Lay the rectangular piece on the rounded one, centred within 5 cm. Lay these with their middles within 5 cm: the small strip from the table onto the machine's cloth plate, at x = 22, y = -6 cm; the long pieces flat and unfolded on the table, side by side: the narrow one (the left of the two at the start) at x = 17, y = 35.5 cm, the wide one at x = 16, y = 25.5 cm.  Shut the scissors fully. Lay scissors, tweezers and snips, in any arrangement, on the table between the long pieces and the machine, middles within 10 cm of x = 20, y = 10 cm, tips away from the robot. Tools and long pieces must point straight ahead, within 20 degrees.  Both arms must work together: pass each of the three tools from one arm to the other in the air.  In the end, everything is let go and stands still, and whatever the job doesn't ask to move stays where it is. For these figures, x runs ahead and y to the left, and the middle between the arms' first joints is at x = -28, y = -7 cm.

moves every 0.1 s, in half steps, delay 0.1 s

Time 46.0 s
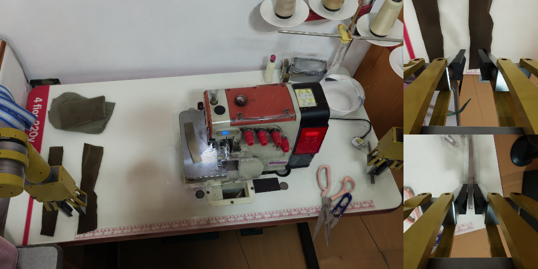C560 R622739356503600505599498484009e677652320 L417736328501600500599499513021e353635306

R477442471496472502492 L504502496
R474462477496448502492
R477474473496438502492
R473478475496434502492e494482513
R475480473494432501492 Le503524494
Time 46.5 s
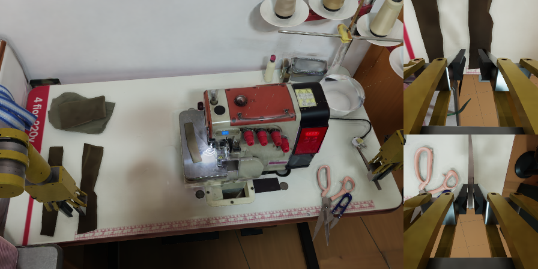C560 R616729348501600501595499530009e675649324 L418736328501600500599499513021e353637306

R471478475496430502492 Le503526494
R464480476496432502492 L502504496
R458482475494432501492
R432478474498450504492
R409474470499466506492
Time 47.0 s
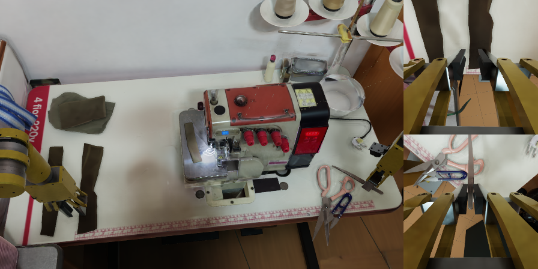C560 R606724341501600497562502579009e665650330 L418736328501600500599499513021e353640305

R384472471501478506492
R370470474503490506492 Le503522494
R360472473507492509492e377508541 Le503524494
R362476473509494511492e382500531 L502502496
R364478477507494511492 L520482502500492500515
